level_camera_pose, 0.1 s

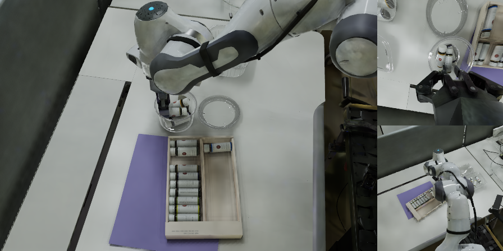R -63 941 734, 6 100 -1, 9 -1 -100, 28. Camera 996, 0 81 58, 100 0 0
R484735433506600499509499400028

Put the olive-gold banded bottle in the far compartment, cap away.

R484737434506600500509499400029
